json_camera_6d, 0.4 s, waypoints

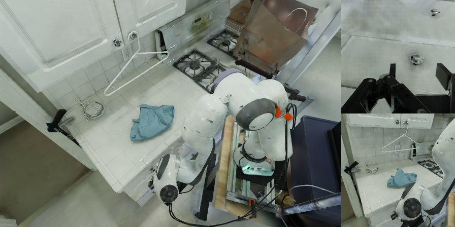R -70 331 1002, -19 10 98, -70 68 -21, 61. Camera 955, 0 -55 -84
{"arm": {"position": [-0.070, 0.331, 1.002], "rotation": [0.684, 0.726, 0.063, -0.703, 0.680, -0.209], "gripper": 0.061}}

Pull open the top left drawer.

{"arm": {"position": [-0.106, 0.343, 1.085], "rotation": [0.678, 0.732, 0.071, -0.703, 0.674, -0.228], "gripper": 0.062}}
